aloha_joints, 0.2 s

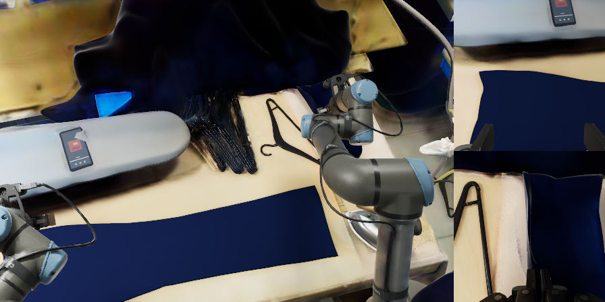R joints -103 -128 -85 -31 102 -18, 755 -579 99, 48 10 -87, 13 -99 -4, 9. L joints -46 -55 -110 -86 73 42, 373 386 419, 46 -1 -89, -1 -100 1, 87. Camera -350 61 1683, 54 -14 -83, -24 -97 0
[-0.799, -0.956, -1.915, -1.503, 1.266, 0.726, 1.00, -1.804, -2.234, -1.489, -0.541, 1.786, -0.313, 0.10]

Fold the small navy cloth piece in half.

[-0.799, -0.956, -1.915, -1.503, 1.266, 0.726, 1.00, -1.892, -2.255, -1.377, -0.683, 1.923, -0.349, 0.00]
